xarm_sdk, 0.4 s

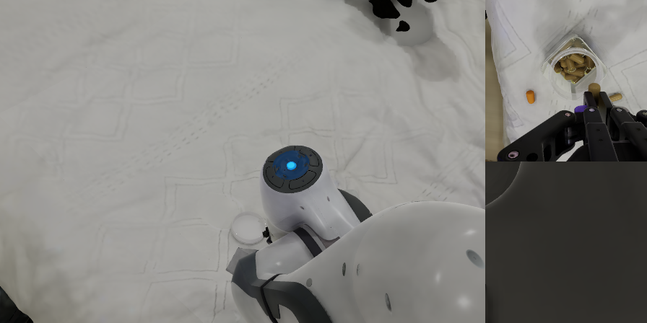R 556 -111 148, 1 -19 -98, 96 29 -5, 9. Camera 268 243 1011, 49 -37 -79, -61 -80 0
arm.set_servo_cartesian([556.4, -111.3, 148.5, -177.0, 10.8, 107.5])
arm.set_gripper_position(83)

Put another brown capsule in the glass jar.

arm.set_servo_cartesian([533.5, -104.3, 134.6, -178.3, 11.0, 107.4])
arm.set_gripper_position(5)
